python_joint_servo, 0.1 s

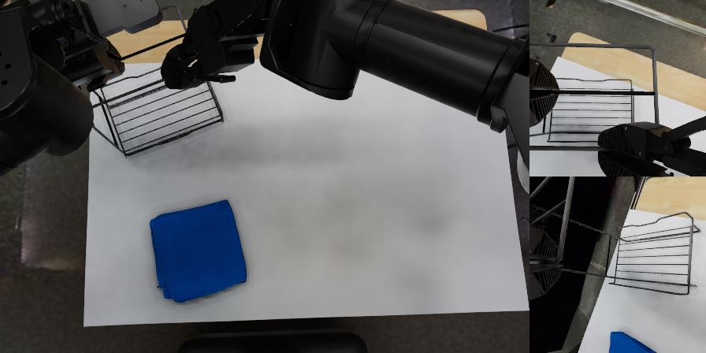R joints 78 -168 -67 -71 119 -7 -44, 507 127 259, -8 65 -76, -93 -32 -17, 5. L joints -78 47 -74 -110 -2 78 -71, 532 217 256, 25 -10 -96, -92 -33 -21, 3. Camera 204 6 990, 20 -1 -98, -4 -100 0
right.servo_j([1.365, -2.929, -1.167, -1.237, 2.082, -0.123, -0.772])
right.gripper.move(0.005)
left.servo_j([-1.369, 0.822, -1.290, -1.917, -0.030, 1.361, -1.245])
left.gripper.move(0.003)

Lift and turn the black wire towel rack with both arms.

right.servo_j([1.352, -2.926, -1.168, -1.249, 2.075, -0.130, -0.771])
right.gripper.move(0.000)
left.servo_j([-1.389, 0.823, -1.297, -1.916, -0.028, 1.363, -1.265])
left.gripper.move(0.000)
